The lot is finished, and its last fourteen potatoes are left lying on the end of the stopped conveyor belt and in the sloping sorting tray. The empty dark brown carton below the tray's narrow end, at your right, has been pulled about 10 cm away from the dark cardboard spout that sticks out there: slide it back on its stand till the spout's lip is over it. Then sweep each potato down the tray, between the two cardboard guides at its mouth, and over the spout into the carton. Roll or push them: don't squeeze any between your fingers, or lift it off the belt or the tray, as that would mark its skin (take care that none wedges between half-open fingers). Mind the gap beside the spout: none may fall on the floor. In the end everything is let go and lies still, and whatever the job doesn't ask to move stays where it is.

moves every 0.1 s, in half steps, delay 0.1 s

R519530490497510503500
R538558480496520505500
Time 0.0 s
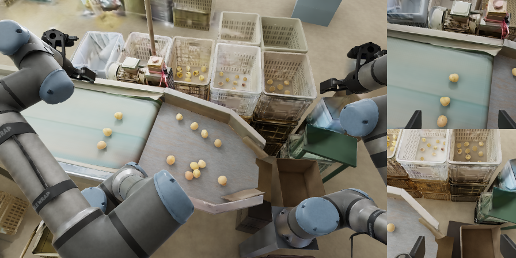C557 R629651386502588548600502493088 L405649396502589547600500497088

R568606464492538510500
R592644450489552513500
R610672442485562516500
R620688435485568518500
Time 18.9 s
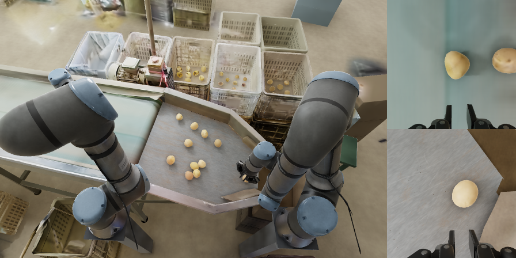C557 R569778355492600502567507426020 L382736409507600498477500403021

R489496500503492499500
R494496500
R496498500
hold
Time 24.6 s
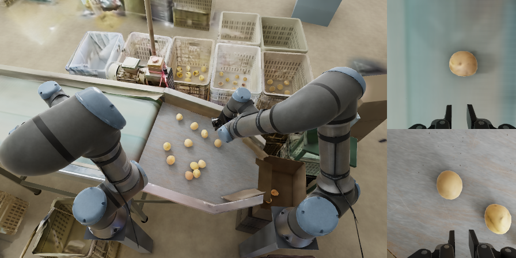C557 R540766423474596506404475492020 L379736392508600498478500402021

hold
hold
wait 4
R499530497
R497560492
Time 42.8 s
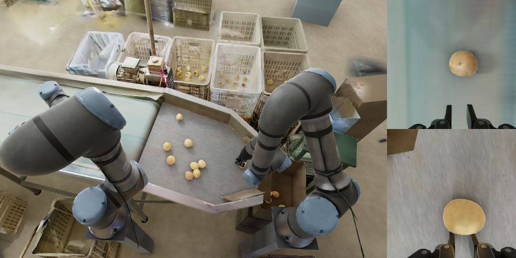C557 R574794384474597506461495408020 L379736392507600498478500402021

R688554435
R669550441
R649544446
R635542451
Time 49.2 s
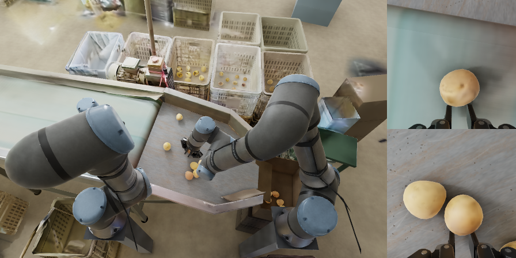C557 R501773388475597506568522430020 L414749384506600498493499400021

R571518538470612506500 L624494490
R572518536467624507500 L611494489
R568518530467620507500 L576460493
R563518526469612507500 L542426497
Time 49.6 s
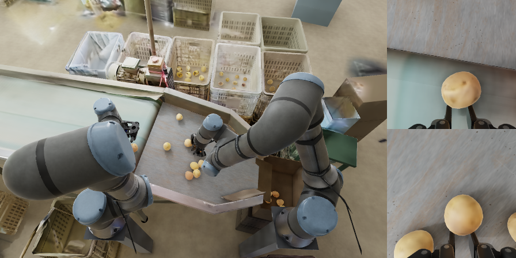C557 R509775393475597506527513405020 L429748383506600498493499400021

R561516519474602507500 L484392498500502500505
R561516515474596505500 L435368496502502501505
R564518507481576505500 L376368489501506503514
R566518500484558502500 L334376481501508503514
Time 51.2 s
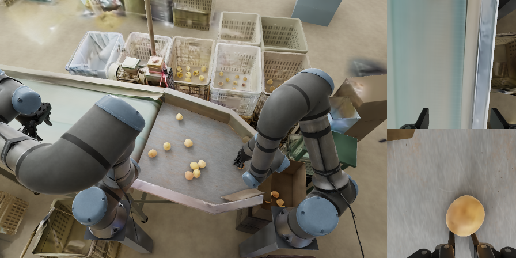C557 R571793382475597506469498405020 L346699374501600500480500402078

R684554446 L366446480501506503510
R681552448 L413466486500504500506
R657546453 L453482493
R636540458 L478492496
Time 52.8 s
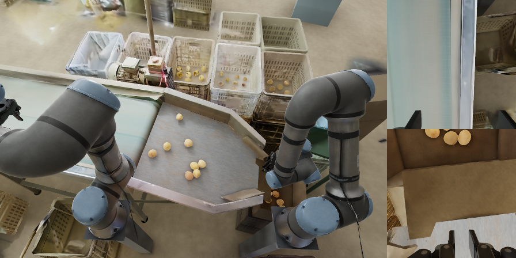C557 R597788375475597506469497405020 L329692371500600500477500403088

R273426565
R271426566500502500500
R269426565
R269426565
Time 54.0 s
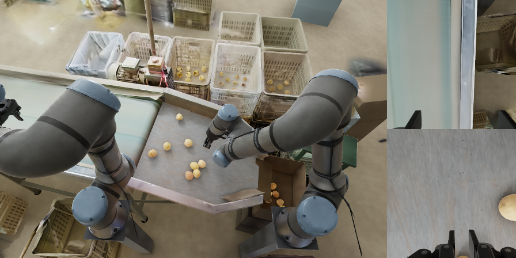C557 R516762399475597506467497406020 L329692371500600500477500403088

R293434558
R317442552
R370458536
R416472523
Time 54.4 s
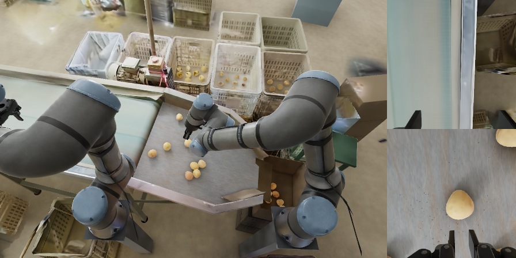C557 R492755406474597506467497406020 L329692371500600500477500403088

R453484512
R476492506
R489496502
R493498502
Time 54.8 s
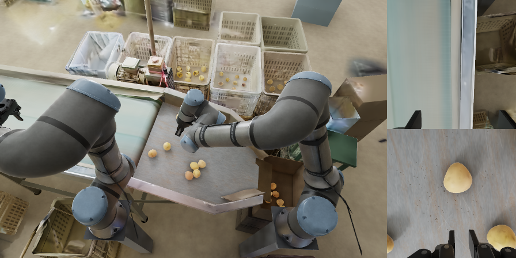C557 R486753408474597506467497406020 L329692371500600500477500403088

hold
hold
hold
hold
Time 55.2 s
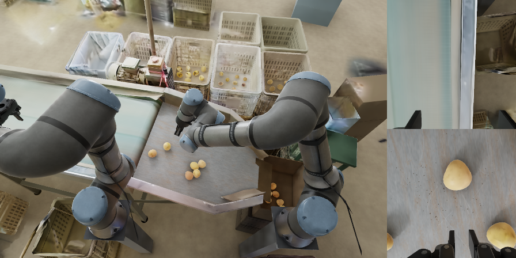C557 R486753408474597506467497406020 L329692371500600500477500403088

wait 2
R505532498500502500500
R507562498
R510592497
R511610498498504499500
R522594493
R534572490
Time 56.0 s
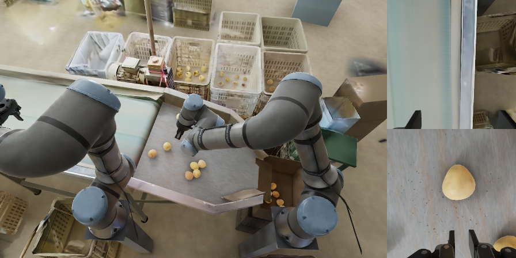C557 R487763407475597506466497406020 L329692371500600500477500403088

R548550486
R558534482
R590534473
R617536464
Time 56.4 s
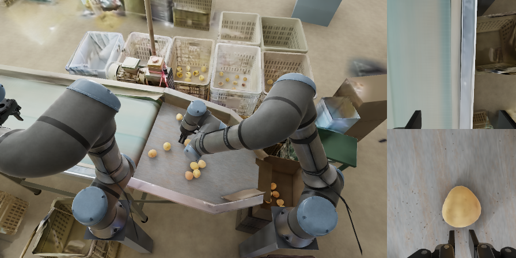C557 R494771405475597505465496406020 L329692371500600500477500403088

R645540457
R664544452
R677546448
R682548446
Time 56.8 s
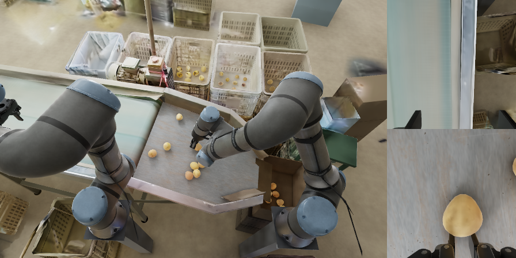C557 R510775400475597505465496406020 L329692371500600500477500403088

R684548445
R684548445
R687548443
R687550443
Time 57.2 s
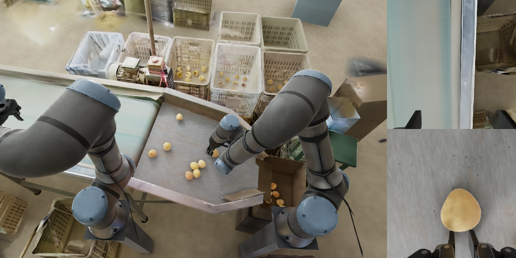C557 R532781394475597505465496406020 L329692371500600500477500403088

R688552442
R688554442
R688552442
R688552442
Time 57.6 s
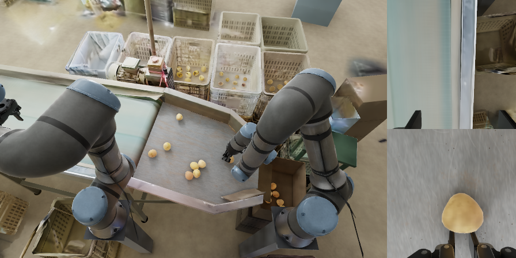C557 R555788387475597505465496406020 L329692371500600500477500403088

R688552442
R686552441
R686552441
R686552441
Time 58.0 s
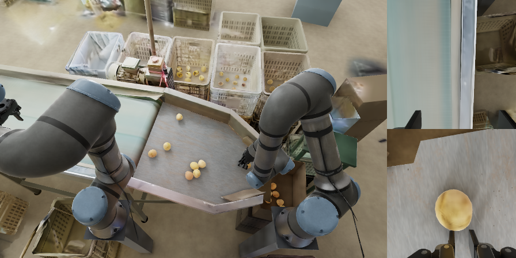C557 R578795381475597505465496406020 L329692371500600500477500403088

R672548444
R657544449
R638540454
R624538458
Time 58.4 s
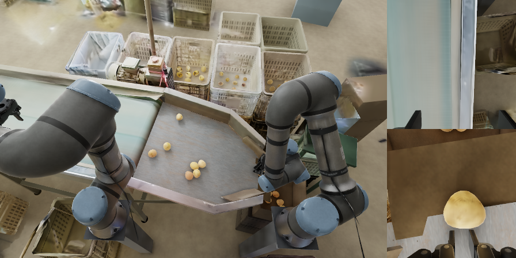C557 R598801375475597505465496406020 L329692371500600500477500403088

R618534460
R618532462
R600500468
R583470474
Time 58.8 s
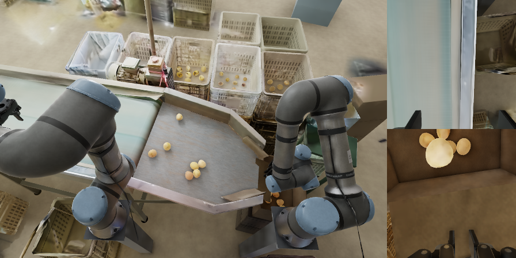C557 R613804370475597506465496406020 L329692371500600500477500403088

R521430495
R465398514502502501500
R405394547503514503500
R361398573502524505500
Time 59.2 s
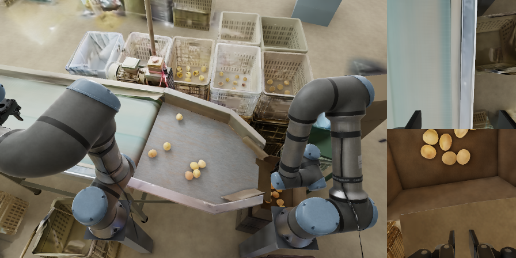C557 R614796370475597506465496407020 L329692371500600500477500403088

R331410593504534506500
R315418609503542508500
R305424618505544508500
R301426622505546510500
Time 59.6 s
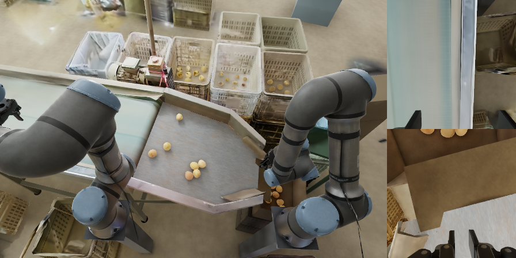C557 R594786382474596511451497413020 L329692371500600500477500403088

R298426624505548510500
R297426625505548510500
R297426625505548510500
R297426625505548510500
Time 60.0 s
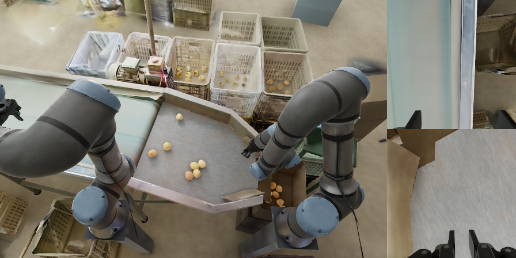C557 R571778397473595518435496424020 L329692371500600500477500403088

R298426624505548510500
R298426624505548510500
R298426624505546510500
R298426624505546510500
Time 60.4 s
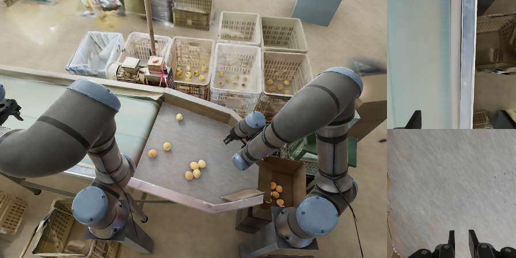C557 R547770412474593525422494438020 L329692371500600500477500403088

R298426624505546510500
R300430624505548510500
R300430624505548510500
R302430625505548510500
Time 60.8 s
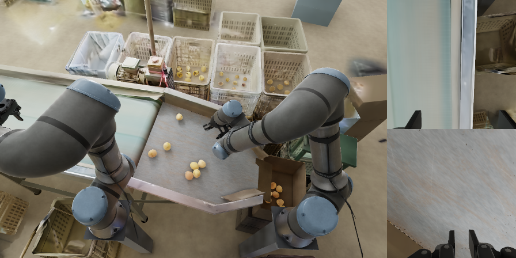C557 R522761427475592531411492455020 L329692371500600500477500403088

R302430623505548510500
R302430623505548510500
R322438611503542508500
R342444600503538508500
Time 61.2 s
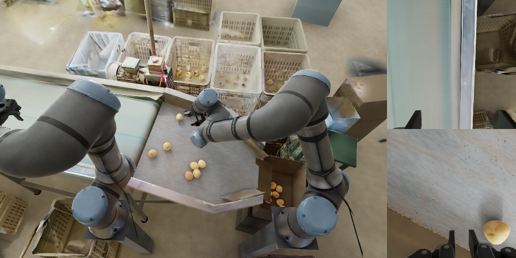C557 R499753442479590538404489473020 L329692371500600500477500403088

R387460570502526505500
R428474543503518503500
R461486524501510503500
R480492512
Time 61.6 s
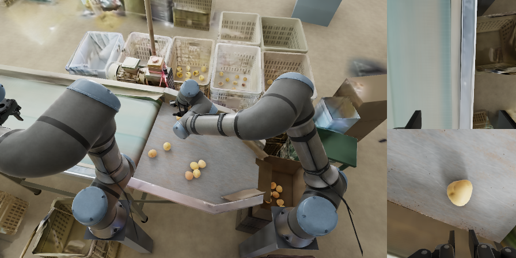C557 R486748450481589541402487483020 L329692371500600500477500403088

R492496505
R495498502
hold
hold
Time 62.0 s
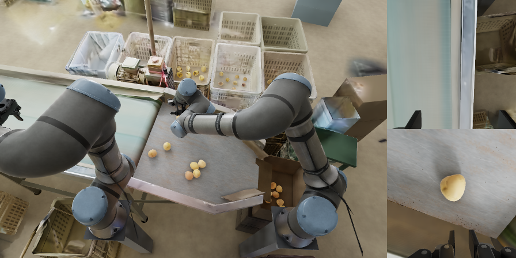C557 R485748451481589541402487484020 L329692371500600500477500403088

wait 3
R501530503
R502560505
R503588508501498498500
R503608510
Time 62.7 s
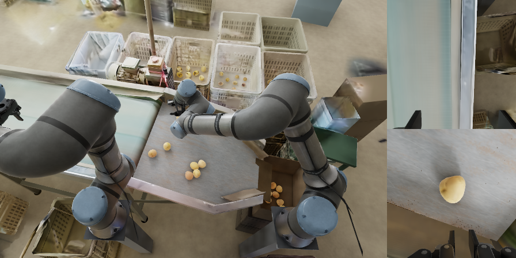C557 R484752451481589541402487484020 L329692371500600500477500403088

R506590500
R507566492
R516540474
R525526456
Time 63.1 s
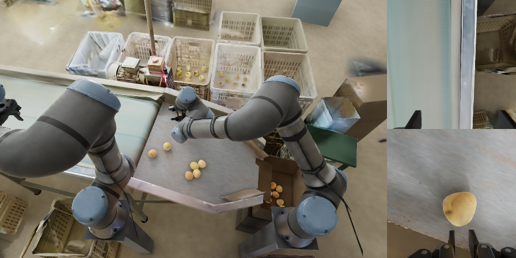C557 R485762451481589541402487483020 L329692371500600500477500403088

R538522435493498502500
R547520422486500503500
R559520403476500506500
R568526385467500507500
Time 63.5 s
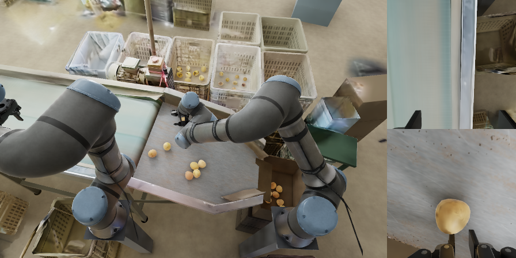C557 R490766443481591538402486484020 L329692371500600500477500403088

R568526385466494504500
R566524390469486503500
R560522401472474500500
R554520409477462498500
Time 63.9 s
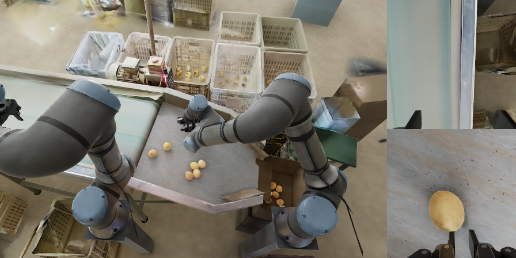C557 R498769430479595524403483482020 L329692371500600500477500403088

R551518419482456497500
R548516426484452496500
R550516431488444498500
R552516432493438497500
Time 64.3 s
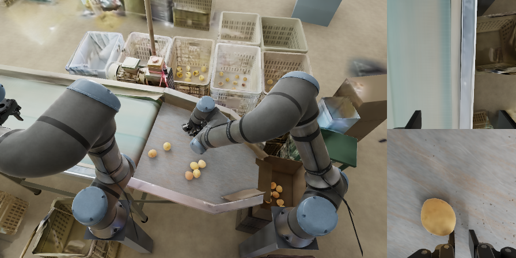C557 R503772420477596513408482466020 L329692371500600500477500403088

R552516437501424496500
R552516437510412495500
R555516440519402495500
R557516441526394495500
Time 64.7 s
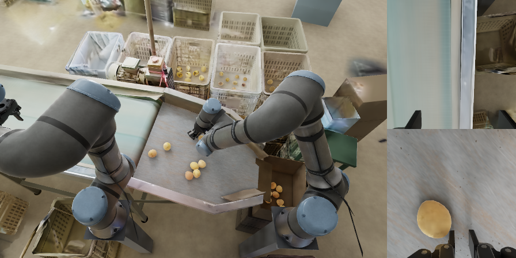C557 R510774412476597506423484438020 L329692371500600500477500403088

R563516447523410496500
R565516454519428496500
R576518459511454498500
R587522463507472498500
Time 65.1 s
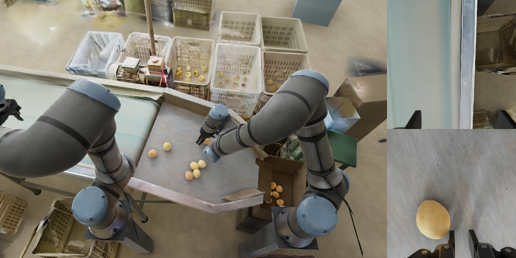C557 R517777406476597506450492413020 L329692371500600500477500403088

R598524463504486500500
R605528461502494501500
R609528461
R611528461
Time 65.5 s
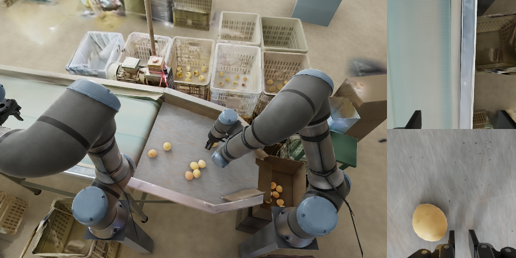C557 R529780401476597506456494411020 L329692371500600500477500403088

R614530460
R614530460
R619534458
R624536456
